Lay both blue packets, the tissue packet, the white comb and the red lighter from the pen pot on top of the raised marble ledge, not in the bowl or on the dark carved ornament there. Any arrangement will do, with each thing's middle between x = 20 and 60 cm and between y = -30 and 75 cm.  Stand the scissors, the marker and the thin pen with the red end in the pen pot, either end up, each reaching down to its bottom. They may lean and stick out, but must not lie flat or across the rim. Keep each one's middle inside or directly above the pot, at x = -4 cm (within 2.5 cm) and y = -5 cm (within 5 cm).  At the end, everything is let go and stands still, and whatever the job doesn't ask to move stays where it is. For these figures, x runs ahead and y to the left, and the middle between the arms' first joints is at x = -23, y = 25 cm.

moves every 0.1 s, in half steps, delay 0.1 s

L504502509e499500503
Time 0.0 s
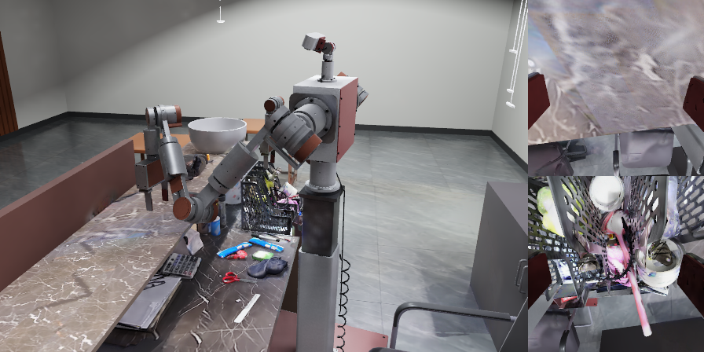C520 R505693811498600501537499593084e560677799 L408664617500600499538501593084e440650578

L511498539504502500500e496498512
R504502499 L525502574506504500500e493494526
L544506605507508497500e492494540
L568508626507510495500e492492551
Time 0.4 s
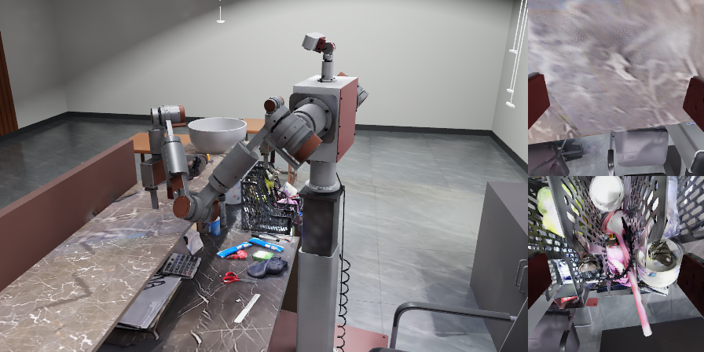C520 R505693811498600501537499593084e560677799 L416667634503600502540497592084e440649584

L591510636508508493500e493488557
L615512635506508489500e494488561
L632512626504508488500e496486566
L645510610501508487500e497484568
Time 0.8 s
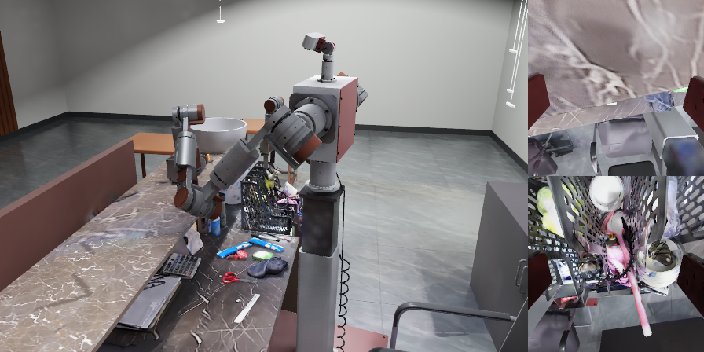C520 R505693811498600501537499593084e560677799 L441671660513599503542492591084e439647597

L652512588498508484500e501482566
L648512563494506485500e503482561
L636510543491506488500e503482557
L614506525492504490500e504484548
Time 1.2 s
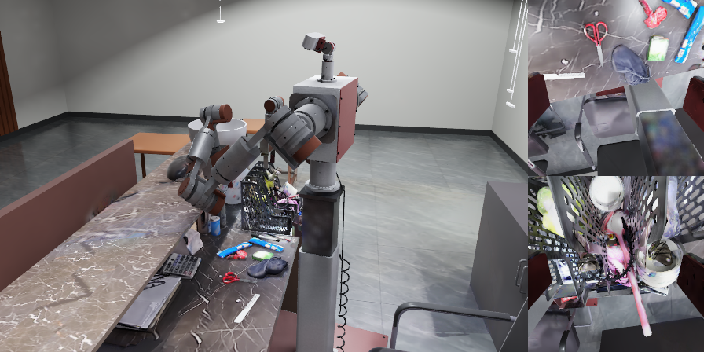C520 R505693811498600501537499593084e560677799 L468674672522598497543493590084e439645607

L583504514494502491500e503488533
L550502506e501492519
L519498503e501496508
L503496503
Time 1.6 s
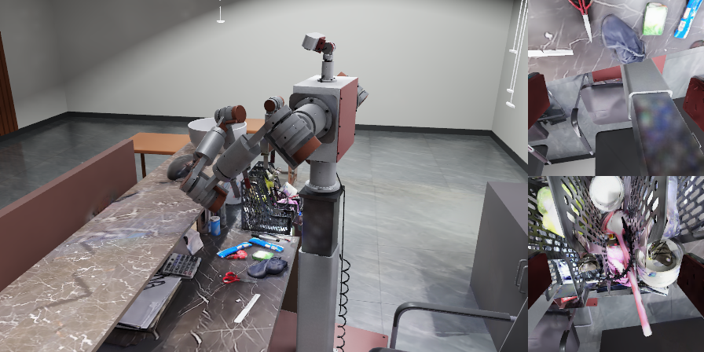C520 R505693811498600501537499593084e560677799 L480675673525597494543495590084e440643612

L499494503
L501494502
L501496502
hold
hold
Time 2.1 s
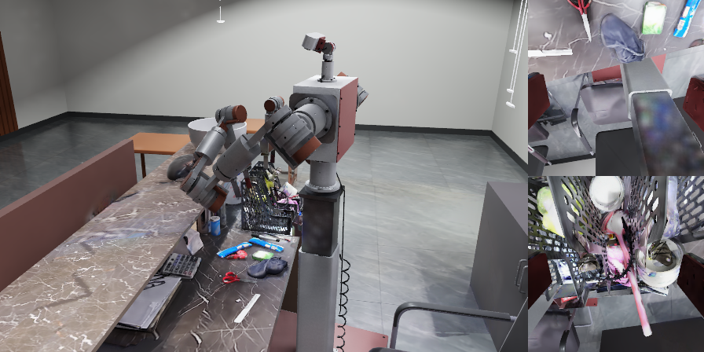C520 R505693811498600501537499593084e560677799 L480674674525597494543494590084e441645611

hold
L498506501498496501500e504506499
L493528499497482499500e513528484
L485558495496462495500e528558463
L480590487491444495500e546582443
L477616470485432495500e563596427
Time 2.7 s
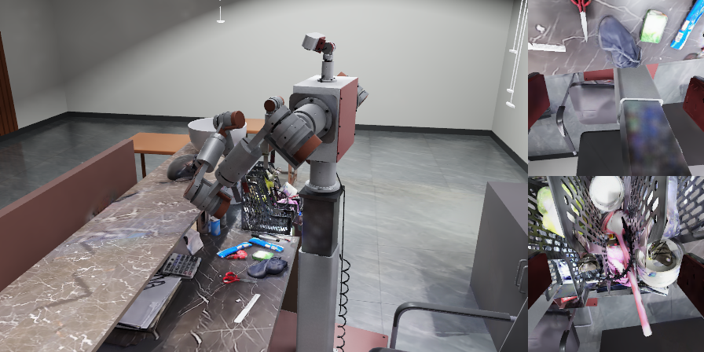C520 R505693811498600501537499593084e560677799 L477685673528596498519496598084e447654605

L481636447481424497500e581604412
L486654422476418499500e597602398
L494664395468416500500e610594393
L506662370463418504500e618578390
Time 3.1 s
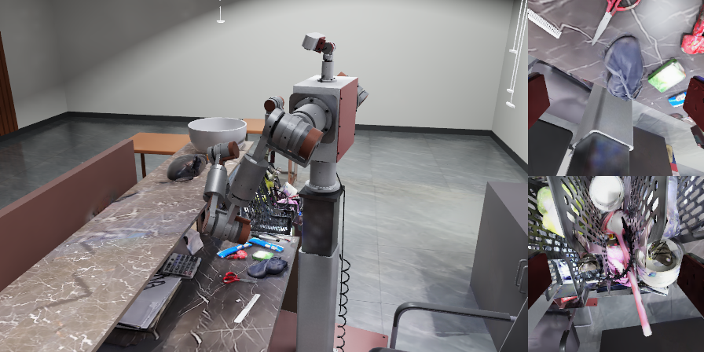C520 R505693811498600501537499593084e560677799 L474720655528596497453516587084e468674583

L518652353460424507500e620560391
L529636342459434510500e616544397
L535612346461444511500e605528408
L537584362466456512500e588514424
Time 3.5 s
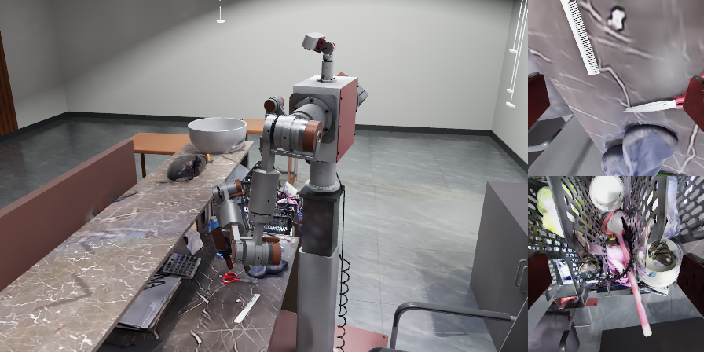C520 R505693811498600501537499593084e560677799 L478744627525595484420530553084e487683566

L530556391473470509500e566506443
L519532434484484504500e539502467
L509512475494494502500e516500487
L502502495
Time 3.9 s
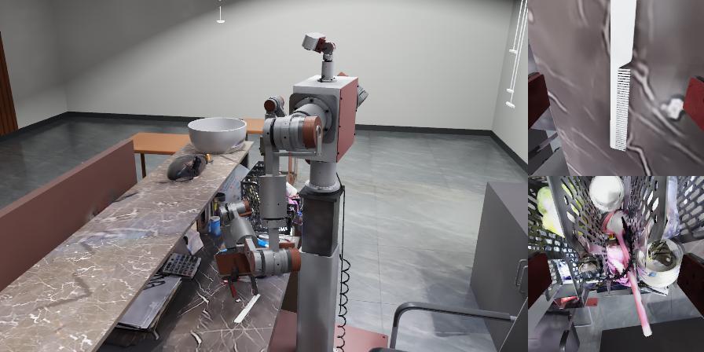C520 R505693811498600501537499593084e560677799 L482752612524594476412532536084e498685556

hold
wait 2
L501506497507500506494
L501514493511500511494
L504518488512498513488
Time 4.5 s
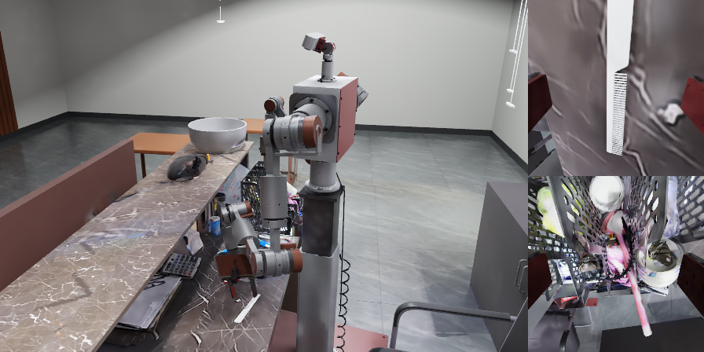C520 R505693811498600501537499593084e560677799 L482754611519596481411525537077e500684552

L503512492508498510490
L505512491510500509488
L503514492513500512488
L506516487512500513488
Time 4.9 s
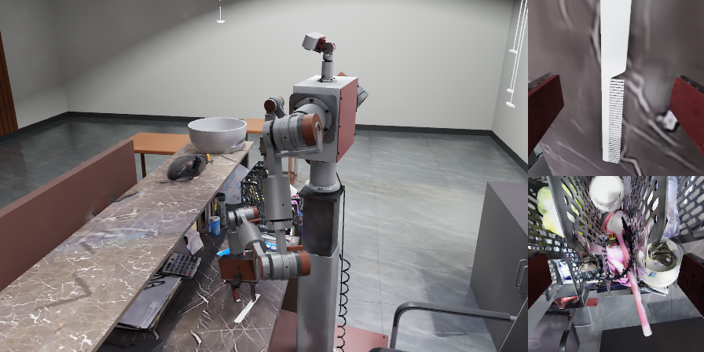C520 R505693811498600501537499593084e560677799 L483757609511599489409515538060e506682544

L505512491507500508493
L503512492508500510488
L503514492512498513488
L506516489513498512489
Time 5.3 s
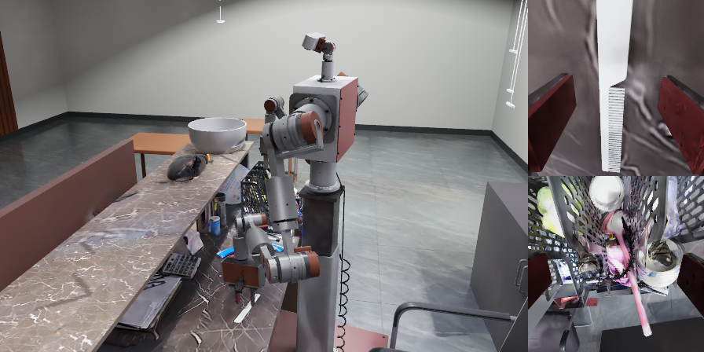C520 R505693811498600501537499593084e560677799 L483759608504600495408506538047e510679537

L503512492509500507493
L504514494e520496492
L499516498e514502503
L500516500
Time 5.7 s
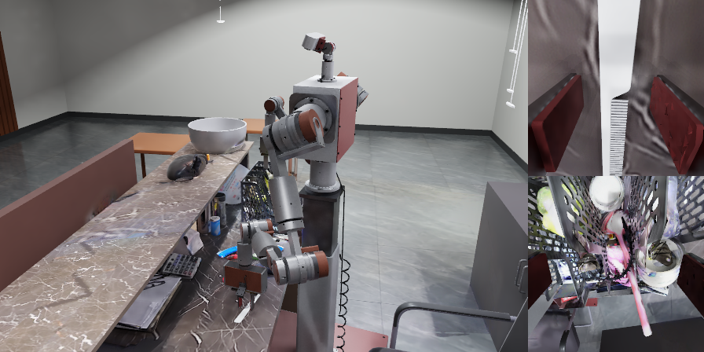C520 R505693811498600501537499593084e560677799 L483762607501600500407501538041e515677533

L500510500
L500504500
L500502500
L500504500
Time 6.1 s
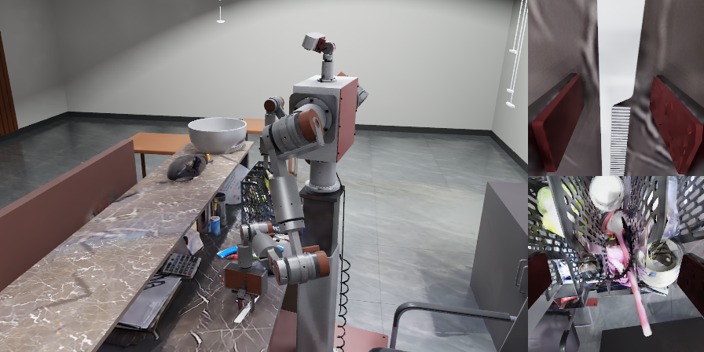C520 R505693811498600501537499593084e560677799 L483763607501600500408501538041e515677533

hold
L500502500
L500502500
L500504500
hold
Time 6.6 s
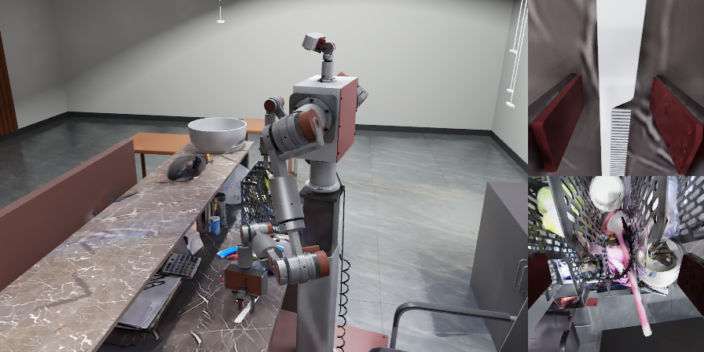C520 R505693811498600501537499593084e560677799 L483764607501600500408501538040e515677533

L500502500
L500504500
L500500500
L500500500
L503496501
hold
L502500499500500500494
L500500500500500500494
L500500500500500500488
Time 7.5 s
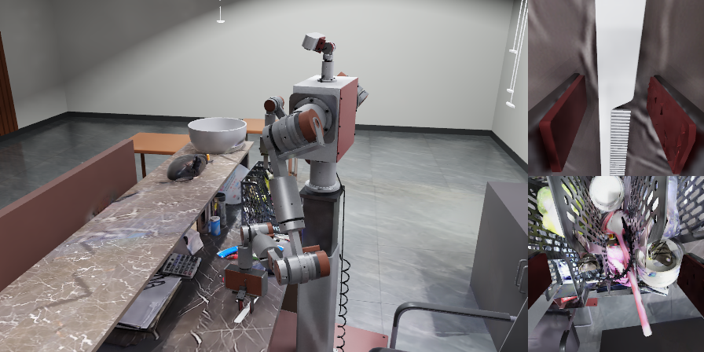C520 R505693811498600501537499593084e560677799 L483764607501600500408501538035e516677533

L500500500500500500488
L502500499500500500488
L500500500500500500488
L500500500500500500488
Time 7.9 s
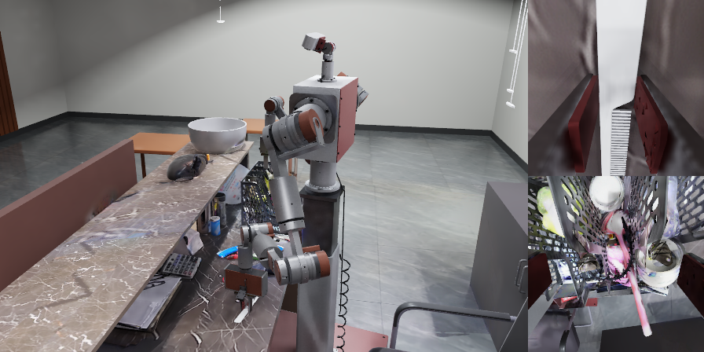C520 R505693811498600501537499593084e560677799 L483764607501600500408501538017e516677533

L500500500500500500490
L500500500500500500491
L500500500500500500494
L500500500500500500494
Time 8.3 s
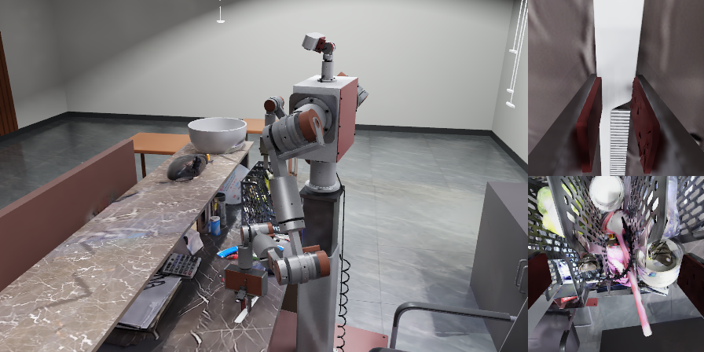C520 R505693811498600501537499593084e560677799 L483764607501600500408501538017e516677533

L500484500500500500504
L500470500
L495466504492500490500
L492466507482500481500
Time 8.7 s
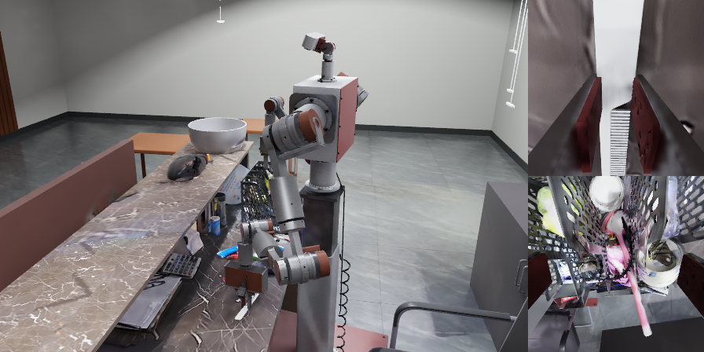C520 R505693811498600501537499593084e560677799 L485760606504600497408505538017e513679536

L486466514478502478500
L487466516478502478500
L485464517479502480500
L486466514479502480500
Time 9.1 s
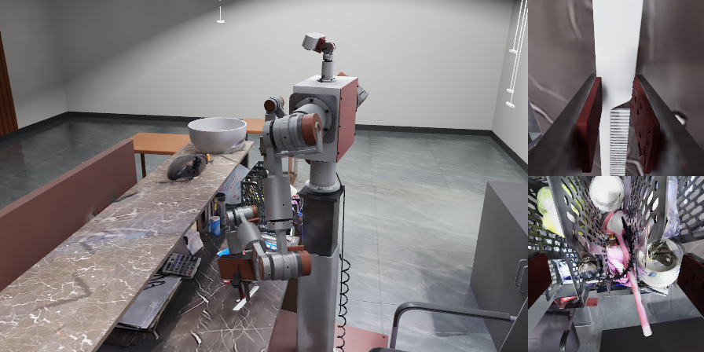C520 R505693811498600501537499593084e560677799 L482752609519596481410525536017e502683549

L491480510488500487500
L496494506
hold
hold
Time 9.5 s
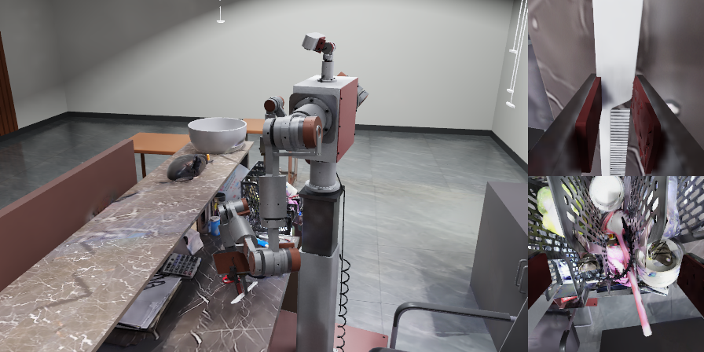C520 R505693811498600501537499593084e560677799 L481750611524594476412532535017e496685558

hold
L499492518504500499500e495500509
L493466568513502495500e476504538
L486428626524506490500e450504578
L485386676534512488500e427496613
L488346701538520487500e408482642
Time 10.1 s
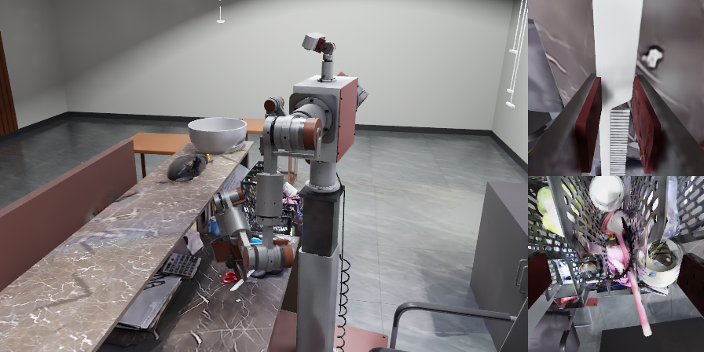C520 R505693811498600501537499593084e560677799 L479732639532594492417532547017e485682576

L497308702540530488500e398460664
L512282685540542493500e397436673
L526272651538550498500e403412672
L536280611532556504500e416396661
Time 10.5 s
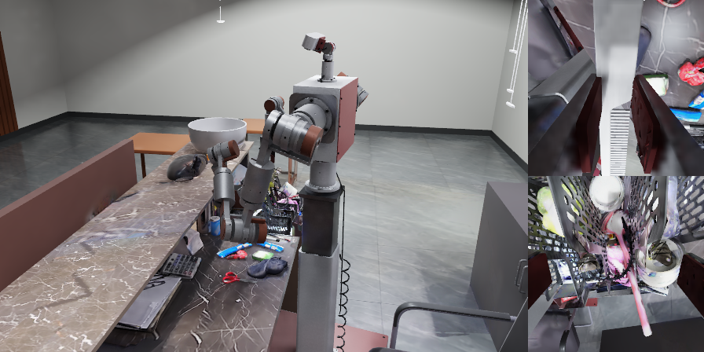C520 R505693811498600501537499593084e560677799 L483687674537593507439519577017e467669607

L542306573523556510500e434388643
L543342543516548513500e454394617
L534384521512538513500e472414587
L519434510506524509500e485446549
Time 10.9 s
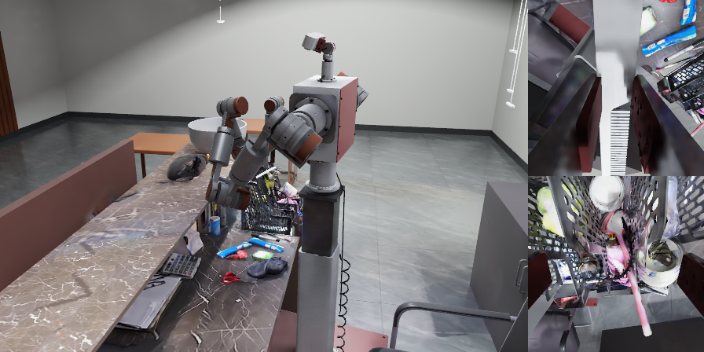C520 R505693811498600501537499593084e560677799 L490659682532594506464506593017e457654628

L508476503501508504500e495478519
L502494499
hold
hold
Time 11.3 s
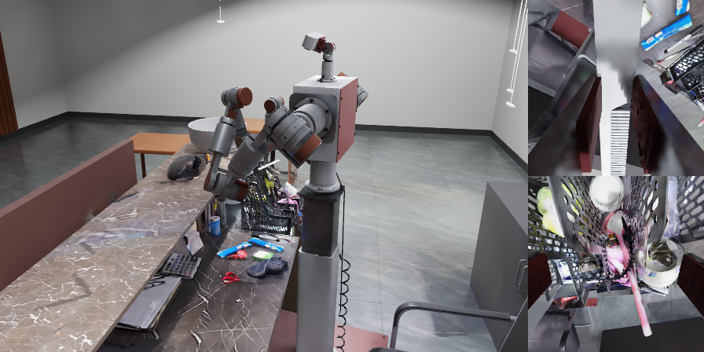C520 R505693811498600501537499593084e560677799 L491656682531595506467505594017e455649631

hold
L493504499e495500493
L474516493e484502476
L447530485500500504500e468502453
L419542474499500507500e455500430
L394550463497500508500e446496409
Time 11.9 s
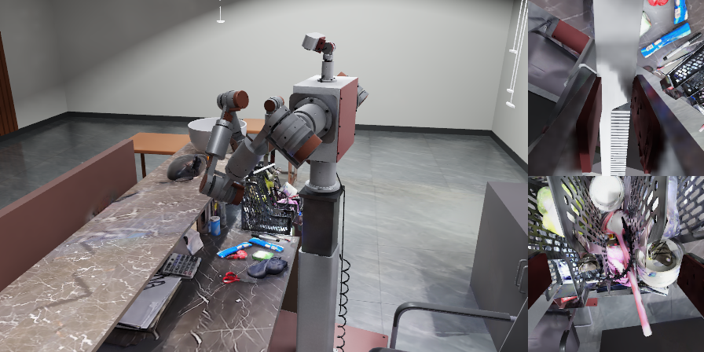C520 R505693811498600501537499593084e560677799 L478663678528596505469504595017e448649619

L374554449497498510500e443492391
L357554434499496513500e445484378
L346550422498496516500e448474370
L341542409497498519500e454466370
